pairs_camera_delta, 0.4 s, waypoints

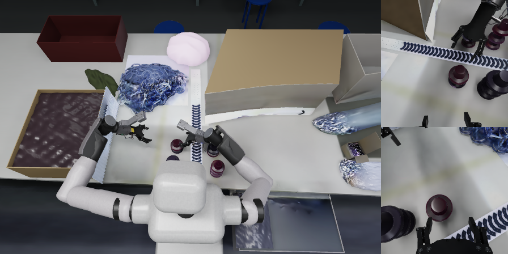R -33 68 1308, -54 10 83, 46 -79 39, 70. L -241 41 1282, 61 19 77, 27 86 -43, 70. Camera 1326, -1 -46 -89

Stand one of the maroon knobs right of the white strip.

R: position x=-33 y=+2 z=+0 rotation rx=-1.4 ry=-1.9 rz=-6.8 | L: position x=-4 y=+27 z=-15 rotation rx=-1.1 ry=+2.4 rz=+8.0
